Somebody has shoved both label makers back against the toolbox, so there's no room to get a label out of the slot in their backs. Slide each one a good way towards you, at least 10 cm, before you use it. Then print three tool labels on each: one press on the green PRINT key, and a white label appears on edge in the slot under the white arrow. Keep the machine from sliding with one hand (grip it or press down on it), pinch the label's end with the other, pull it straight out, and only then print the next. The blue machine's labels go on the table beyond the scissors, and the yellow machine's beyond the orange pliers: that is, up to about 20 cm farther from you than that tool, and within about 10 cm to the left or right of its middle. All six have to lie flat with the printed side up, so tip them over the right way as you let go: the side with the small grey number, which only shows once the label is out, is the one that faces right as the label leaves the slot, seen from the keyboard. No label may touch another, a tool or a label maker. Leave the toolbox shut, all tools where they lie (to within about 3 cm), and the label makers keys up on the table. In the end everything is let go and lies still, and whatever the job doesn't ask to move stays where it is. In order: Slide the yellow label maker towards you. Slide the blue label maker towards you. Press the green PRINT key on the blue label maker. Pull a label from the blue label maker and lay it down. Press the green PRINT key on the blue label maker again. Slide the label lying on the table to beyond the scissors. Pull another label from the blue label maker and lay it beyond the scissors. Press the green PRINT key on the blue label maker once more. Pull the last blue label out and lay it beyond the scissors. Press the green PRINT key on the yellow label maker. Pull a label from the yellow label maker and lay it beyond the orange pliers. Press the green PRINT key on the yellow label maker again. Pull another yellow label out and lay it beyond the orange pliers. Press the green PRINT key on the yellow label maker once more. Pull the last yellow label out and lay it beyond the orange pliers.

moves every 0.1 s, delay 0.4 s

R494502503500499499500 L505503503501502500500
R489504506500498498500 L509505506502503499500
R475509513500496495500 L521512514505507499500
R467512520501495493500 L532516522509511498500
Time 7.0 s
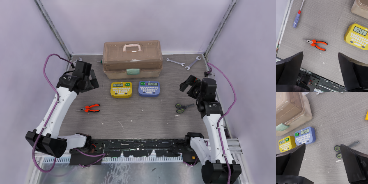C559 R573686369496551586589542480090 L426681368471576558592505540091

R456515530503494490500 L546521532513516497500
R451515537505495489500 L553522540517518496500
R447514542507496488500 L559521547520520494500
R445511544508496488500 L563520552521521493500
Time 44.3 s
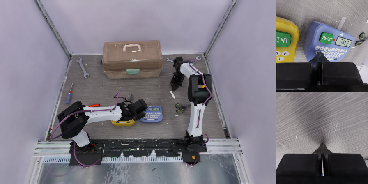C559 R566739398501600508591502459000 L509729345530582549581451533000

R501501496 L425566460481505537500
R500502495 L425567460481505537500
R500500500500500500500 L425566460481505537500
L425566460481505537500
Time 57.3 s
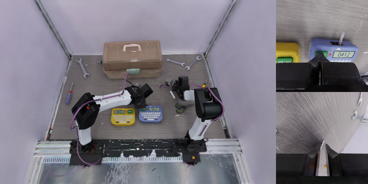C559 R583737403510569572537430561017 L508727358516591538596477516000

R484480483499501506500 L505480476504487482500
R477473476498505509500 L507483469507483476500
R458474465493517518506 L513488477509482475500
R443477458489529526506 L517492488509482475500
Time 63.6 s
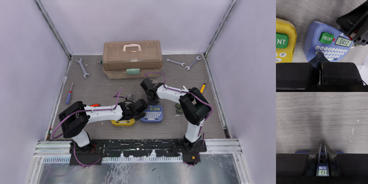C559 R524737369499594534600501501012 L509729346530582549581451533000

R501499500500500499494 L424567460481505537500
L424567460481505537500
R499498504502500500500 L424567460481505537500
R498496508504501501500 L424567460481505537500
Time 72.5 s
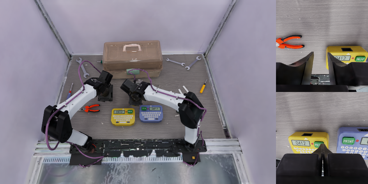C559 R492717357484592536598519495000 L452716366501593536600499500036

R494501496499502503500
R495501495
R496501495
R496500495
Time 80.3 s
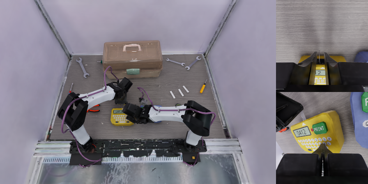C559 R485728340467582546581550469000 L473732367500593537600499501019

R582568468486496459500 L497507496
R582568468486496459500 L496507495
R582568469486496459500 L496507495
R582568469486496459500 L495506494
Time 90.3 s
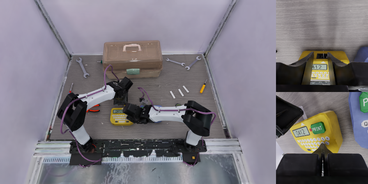C559 R485728340467582547580551468000 L473729365499594534600502499036

R582567468485496459500 L508497504502500498500
R582567468485496459500 L506497503
R581567467485495459500 L504498502
R581567467485495459500
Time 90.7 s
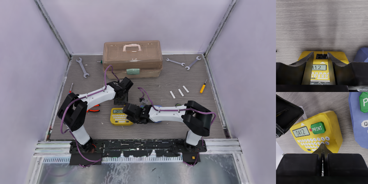C559 R485728340467582547580551468000 L473729365499594535600502500036

R581567467485495459500
R581567467485495459500
R581567467485495459500 L498507500500500500493
R581567467485495459500 L498513501500500500493
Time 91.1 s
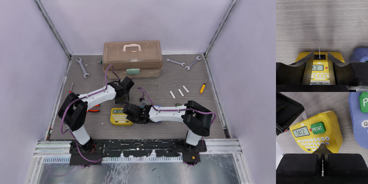C559 R485728340467582547580551468000 L475728366500593536600500500036

R581567467485495459500 L497521501500499500485
R581567468485495459500 L494530499499499501489
R581567467485495459500 L492532495498500502486
R581567467485495459500 L492529495498500502492
R581567467485495459500 L494519496499500501495
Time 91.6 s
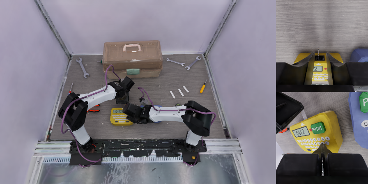C559 R485728340467582547580551468000 L476728367501593538600499500028

R581567468485495459500 L495511497
R581567467485495459500 L494508496
R581567467485495459500 L493507495
R581567467485495459500 L493508494
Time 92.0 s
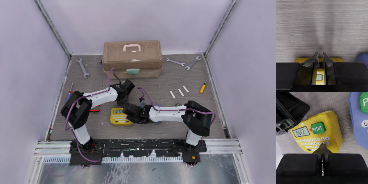C559 R485728340467582547580551468000 L476736367501593537600499500013

R581567467485495459500 L492508494
R581567467485495459500 L493506494
R581567467485495459500 L495503497
R581567467485495459500 L497501499
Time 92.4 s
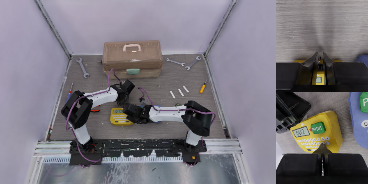C559 R485728340467582547580551468000 L477736367502593538600498500013

R581567467485495459500
R581567467485495459500
R581567468485495459500
R581567467485495459500 L500499500500500500488
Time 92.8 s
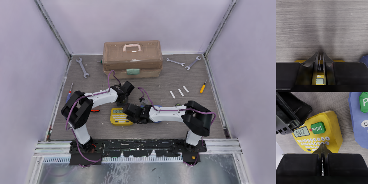C559 R485728340467582547580551468000 L475738366500593536600500500013

R581567467485495459500 L500499500500500500488
R581567467485495459500 L500499501500500500494
R581567467485495459500
R581567467485495459500 L502497505502500499500
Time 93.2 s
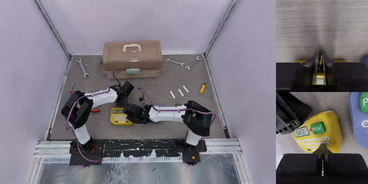C559 R485728340467582547580551468000 L475738366500593536600500500010

R581567467485495459500 L503495509504500498500
R581567467485495459500 L505493514506499498500
R581567467485495459500 L506491520509498497500
R581567467485495459500 L506491528509498497500
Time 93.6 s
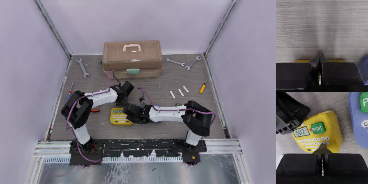C559 R485728340467582547580551468000 L475738366500593536600500500001

R581567468485495459500 L506490535509498497500
R581567468485495459500 L506490543509498497500
R581567467485495459500 L506490547508499497500
R581567467485495459500 L507491546508500498500
R581567467485495459500 L507491540507501498500
R581567467485495459500 L507494524505502499500
R581567467485495459500 L507495515503502499500
R581567467485495459500 L506495510503502499500
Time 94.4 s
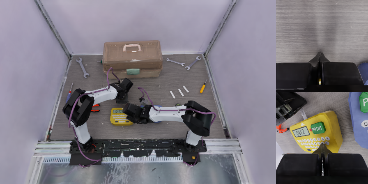C559 R485728340467582547580551468000 L474738374500592539600499503000

R581567467485495459500 L506495509
R581567467485495459500 L506495509
R581567467485495459500 L506495509
R581567467485495459500 L505496508
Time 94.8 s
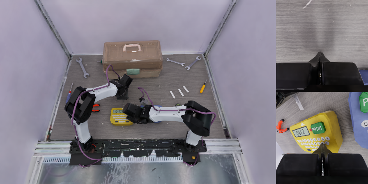C559 R485728340467582547580551468000 L475737379501591541600498503000

R581567467485495459500 L504497506
R581567467485495459500 L502499503
R581567467485495459500
R581567467485495459500
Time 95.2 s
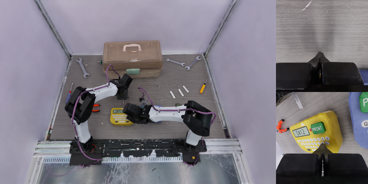C559 R485728340467582547580551468000 L475736380501590543600498502000

R581567467485495459500
R581567468485495459500
R582567468485495459500
R575561470487496462500 L498496499
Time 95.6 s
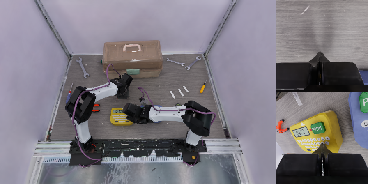C559 R485728340467582547580551468000 L476736382502590544600497501000

R568556472488496465500 L496493499
R554544477490497472500 L492485499
R542533484493498479500 L487477498
R530526489494499484500 L474466497500497495500
R518516494497499490500 L463456496501495490500
R512506496498500494500 L446458498503489475500
R505495498499500497500 L433471494503484464500
R506486499499500496500 L427489492503483456500
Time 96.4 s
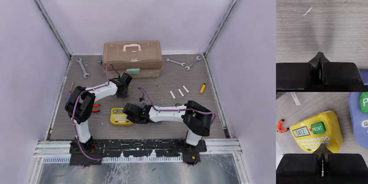C559 R485728340467582547580551468000 L474735382501590543600498502000

R507476499499499496500 L434495498505484452500
R506473511498494490500 L449498507508489454500
R502470524498488487500 L459498514510493458500
R501475536497482482500 L471504519510500468500
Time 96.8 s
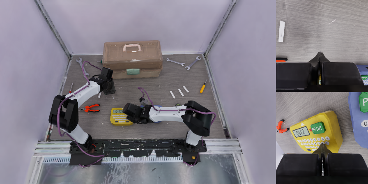C559 R485728340467582547580550468000 L453723385511586549595477519000

R507490542496479476500 L479514520508504476500
R513512528495480476500 L485521519506508485500
R515521514495482480500 L483518524507508490500
R514521501496487487500 L489511524509508494500
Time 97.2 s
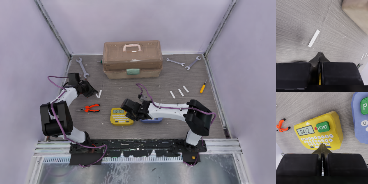C559 R485721343470585544584545470000 L426725388528576559572443540000

R508515499498491492500 L495509519509506496500
R504512501500494496500 L505506509507506497500
R505515502500496497500 L510504505506505496500
R511523498498497493500 L511501503505505496500
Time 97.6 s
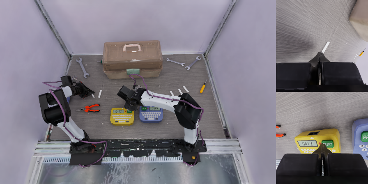C559 R486723353480591537594528481000 L418735393538572559563434540000

R518530494495497489500 L511501500504505496500
R522532492494498487500 L511499497502505496514
R525536490493498485500 L510496496502504495511
R525536491493498485500 L510495495502504495520
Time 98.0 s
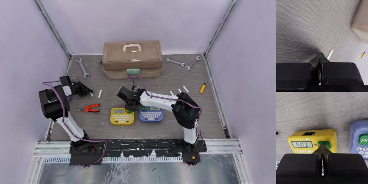C559 R486726353481592535596525485000 L415739397538569561564432537000

R525536491493498485500 L507496493500503496511
R520527493494498488500 L506495493500503497510
R515519496496498491500 L505495491499502498500
R509502499498498494500 L503492490498502498500
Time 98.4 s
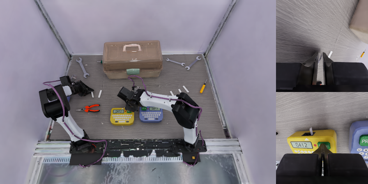C559 R486726353481592535596525485000 L416738398539567563564431534013

R503486503500498498500 L501488489498502499500
R502480495501503503500 L506478483497504502500
R501476488503507508500 L511467479497506506500
R500481478506513514500 L536463470497511515506
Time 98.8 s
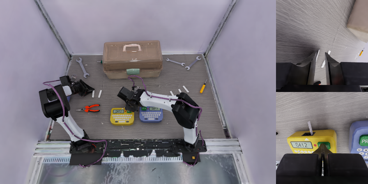C559 R486726353481592535596525485000 L416737398541565563563429532023

R497482473509518520500 L558465464496516523506
R492489478510519521500 L579473456493520528507
R489495488510519521500 L583486446489520531500
R489500502509516516500 L573498440485516533500
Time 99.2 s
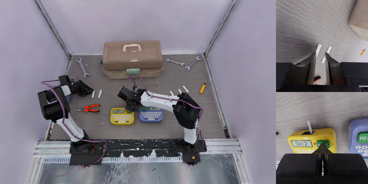C559 R488725351481592535595526482000 L416734395539570560566433534024

R491502509508512511500 L564502440484513535500
R491498513507508508500 L558498446486510534500
R494501513506505505500 L554492455490508533500
R500507509504503502500 L542504465492502526505
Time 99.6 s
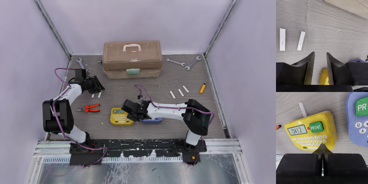C559 R488727339474587542588540473000 L442722387532579553588455514031

R504513507503502499500 L531519470492498521505
R517522499500501492500 L515527477493494515500
R530531492497500484500 L509525485496493509500
R543540486494499478500 L507515492498493504500
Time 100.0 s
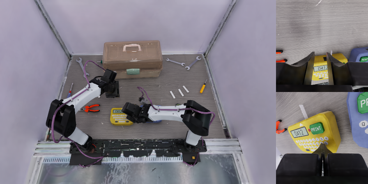C559 R486728340470583546582548468000 L468719374516589542599484496032

R554549481491498472500 L508509494500495502500
R564558477489497467500 L506505496500496500500
R575566471486496462500 L504502497500497500500
R579570468485496459500 L503500498500497499500
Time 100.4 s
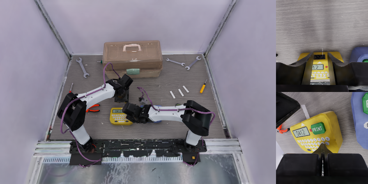C559 R484728341467582547580551468000 L475726368502593536600499496036

R584573466484495457500 L502500498
R582570467485495458500 L502500498
R582568467485496458500 L502500498
R582568467485495459500 L501500498
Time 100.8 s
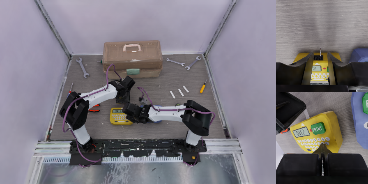C559 R484728341467582547580551468000 L477728367501593536600500498036

R582568467485496459500 L501500498
R582568468485496458500 L501500498
R582568467485495458500
R582568467485496459500
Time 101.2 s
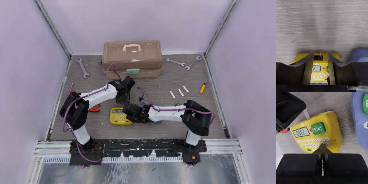C559 R484728341467582547580551468000 L477728367501593536600500499036

R582568467485496459500
R582568467485496458500
R582568467485496458500
R582568468485496459500
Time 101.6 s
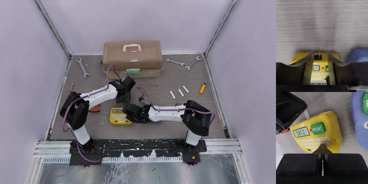C559 R484728341467582547580551468000 L477728367501593536600499500036

R582568468485496459500
R582568468485496458500
R582568467485495459500
R582568467485496459500
R582568468485496458500
R582568467485495459500
R582568467485496458500 L498507499500500501493
R582568467485496458500 L497513499500500501493
R582568467485495459500 L496521499500500501485
R582568468485496458500 L496530499500501501489
R582568468485496458500 L495532498499501501486
R582568467485495459500 L496530499500501500492
R582568468485496459500 L498519501501501499495
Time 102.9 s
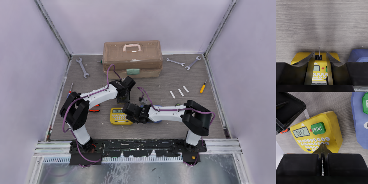C559 R484728341467582547580551468000 L477728367500593536600499500028

R582568468485496458500 L499512501
R582568467485495458500 L499508501
R582568467485495459500 L498507500
R582568467485496459500 L497508498
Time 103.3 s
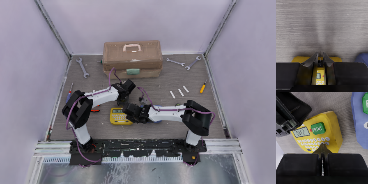C559 R484728341467582547580551468000 L476736366499594535600501500013

R582568467485495458500 L496508497
R582568467485495459500 L497507497
R582568467485496459500 L498504499
R582568467485496458500
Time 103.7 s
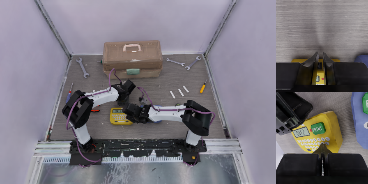C559 R484728341467582547580551468000 L477736367501593537600499500013

R582568467485495459500
R582568467485496459500
R582568468485496458500
R582568467485495459500
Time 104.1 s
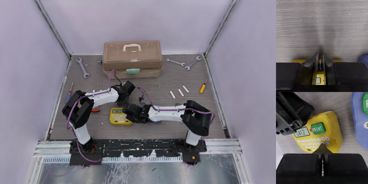C559 R484728341467582547580551468000 L476738366500593536600500499013

R582568467485496459500 L499501499499499500487
R582568467485496459500 L500500499499499500487
R582568467485495459500 L500500499499499500494
R582568467485496458500
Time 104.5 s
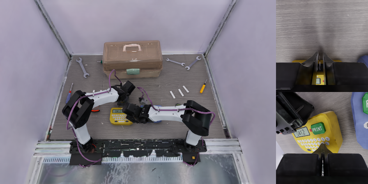C559 R484728341467582547580551468000 L477738367501593537600500499013

R582568467485496458500 L501498503501499500500
R582568467485495459500 L502497507503499499500
R582568468485496459500 L504494513505498498500
R582568468485496458500 L505492519508498498500
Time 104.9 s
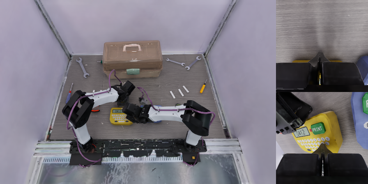C559 R484728341467582547580551468000 L476738367500593537600500499001

R582568467485495459500 L505492526508498498500
R582568467485496459500 L505492534508498498500
R582568467485496459500 L505492542508497498500
R582568467485495458500 L505491549509497498500
R582568467485495458500 L505490551511497497500
R582568467485495458500 L505490549511498497500
R582568467485495459500 L505490537510499498500
R582568468485496459500 L506489523508501499500
R582568468485496459500 L507488515507501499500
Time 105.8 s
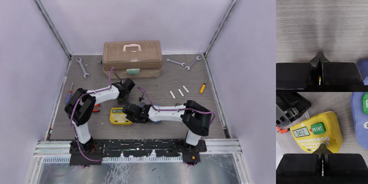C559 R485728341467582547580551468000 L476738371500594534600500500000

R582568467485495459500 L506488513506501499500
R582568467485495459500 L506488513506501500500
R582568467485495459500 L506488512506501500500
R582568467485495459500 L505489512506500499500
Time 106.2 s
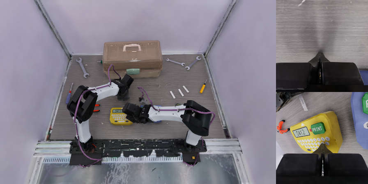C559 R485728341467582547580551468000 L476739379501592538600498502000

R582568467485495459500 L503492508504500499500
R582568467485495458500 L502495503
R582568467485495458500 L502496501
R581568467485495459500 L502496501
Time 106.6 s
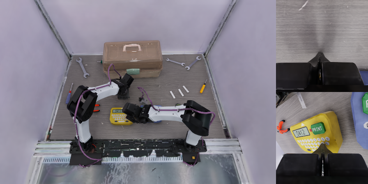C559 R485728341467582547580551468000 L476738381501591541600498502000

R582568467485495459500 L502497500
R582568467485495459500 L501497500
R582568467485495459500 L501498499
R582568467485495458500 L501498499
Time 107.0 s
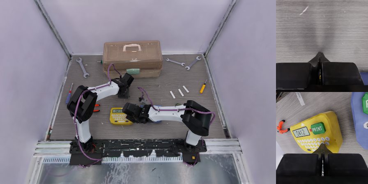C559 R485728341467582547580551468000 L477737382501590543600498502000

R582568467485495458500 L501498499
R582568467485495459500 L501498499
R582568467485495459500 L500498500
R582568467485495459500
R582568467485495458500
R582568467485495459500
R582568467485495459500
R582568467485495459500
R582568467485495458500
R582568467485495458500
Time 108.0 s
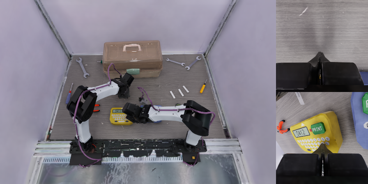C559 R485728341467582547580551468000 L477736382501590543600498502000

R577564469486496461500 L498498499
R572560471487496463500 L497495499
R560549476489497469500 L492487498
R549539481491497475500 L488481497
R536529486493498482500 L477473496499499498500
R525522490495499487500 L466468496499497495500
R515511494497499492500 L444474497499491483500
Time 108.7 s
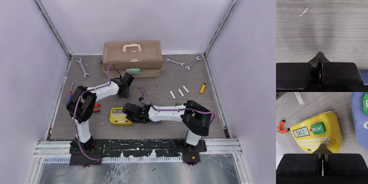C559 R485728341467582547580551468000 L477735383502590544600497502000

R505500498499500497500 L426486495499487473500
R505491498499500497500 L416499492499484464500
R506482497499500496500 L422502498501484459500
R510471500499499496500 L437502505505488458500
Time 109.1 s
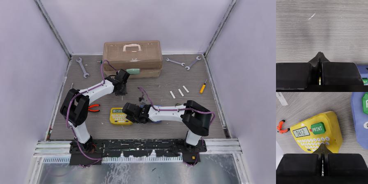C559 R485728341467582547580551468000 L472725384505587548600492504000

R512460504 L447502509507492459500
R517452512 L456508511507497465500
R522449517 L461513513506500470500
R536458522502498497514 L469525514504504479500
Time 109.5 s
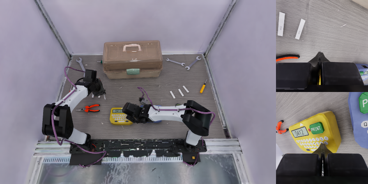C559 R486728340470583546581548467000 L440721383518583553588463529000

R545466522502497494507 L473528516503506485500
R554477520503495490510 L474524522505507491500
R559484520503493488500 L472522526506507494500
R564491518503492486511 L481522519505506496500
